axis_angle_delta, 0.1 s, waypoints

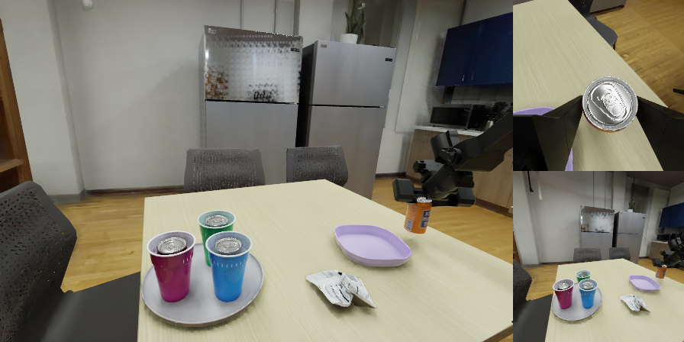R 447 -294 126, 59 -40 -71, -55 -83 1, 54. Camera 19 425 393, 88 -39 -26, -40 -92 3

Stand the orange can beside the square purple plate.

position: 0.1 0.1 -0.7; rotation: -0.62 -0.63 -0.46 0.3; gripper: 4.8
